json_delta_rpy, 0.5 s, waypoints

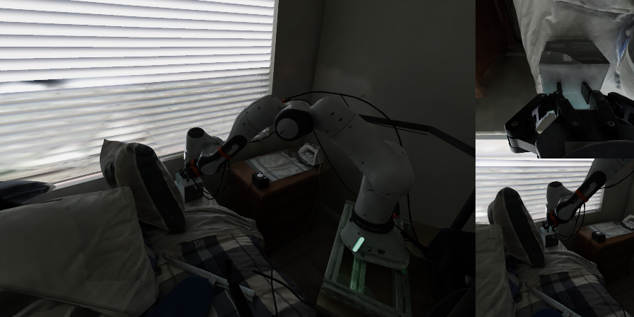R 822 38 156, 37 -19 -91, 45 89 0, 38. Camera 98 761 816, 45 -75 -48, -86 -51 0

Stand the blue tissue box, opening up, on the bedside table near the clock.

{"arm": {"position": {"x": -30.3, "y": 15.5, "z": -4.7}, "rotation": {"roll": 0.2, "pitch": -0.6, "yaw": 0.1}}}
